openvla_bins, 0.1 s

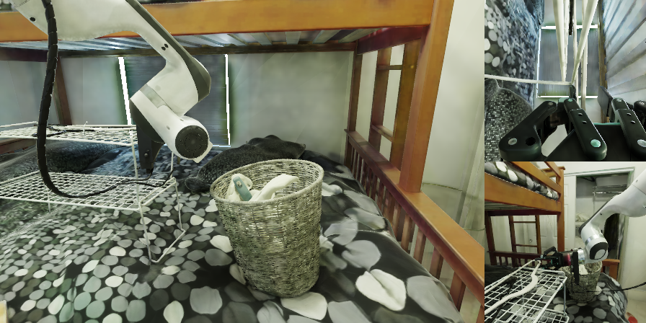R -219 -110 887, -36 -21 91, -1 -97 -23, 34. Camera 524, -1 -95 -30

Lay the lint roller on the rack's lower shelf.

133 123 117 119 129 127 97
